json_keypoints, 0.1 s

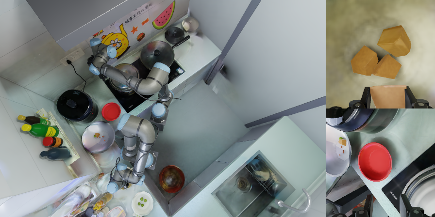R 483 -332 349, -6 47 -88, 11 -87 -47, 40. L 121 394 59, -10 -13 -99, 38 -92 8, 46. Camera -124 130 1582, 6 -26 -96, -97 -24 0
{"right": {"points": [490.6, -388.7, 454.9, 479.8, -306.3, 363.3, 486.4, -358.4, 335.0]}, "left": {"points": [132.8, 409.5, 177.4, 133.3, 363.7, 61.6, 107.9, 424.8, 56.3]}}

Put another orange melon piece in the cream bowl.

{"right": {"points": [490.6, -388.7, 455.0, 479.7, -306.0, 363.7, 486.4, -358.7, 335.1]}, "left": {"points": [131.0, 405.5, 159.2, 131.6, 359.4, 43.5, 106.1, 420.8, 38.2]}}
